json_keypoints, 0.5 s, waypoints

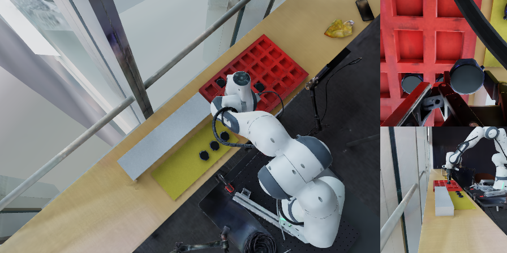R 573 -122 111, 2 0 -100, -4 100 -1, 48. Camera 341 362 1466, 20 -19 -96, -67 -74 1
{"arm": {"points": [570.8, -121.0, 231.0, 574.5, -155.6, 111.2, 571.5, -87.4, 110.9]}}

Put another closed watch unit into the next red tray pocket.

{"arm": {"points": [618.1, -246.5, 208.1, 618.5, -261.1, 88.2, 616.6, -233.4, 88.0]}}
